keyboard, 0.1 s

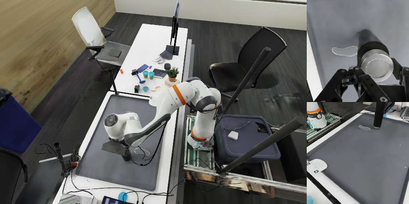R -194 986 372, 1 100 -1, -96 1 27, 57. Camera 1258, 1 80 60, 100 -1 0

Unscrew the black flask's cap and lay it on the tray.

> f1 x40
